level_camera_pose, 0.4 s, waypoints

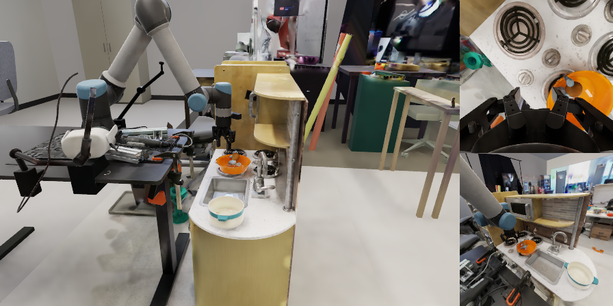R -32 504 1352, -1 100 0, 73 1 -69, 60. Camera 601, 0 37 93, 100 0 0
R492626588499600500573501431060

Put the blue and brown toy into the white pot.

R504618574500600500600500500060
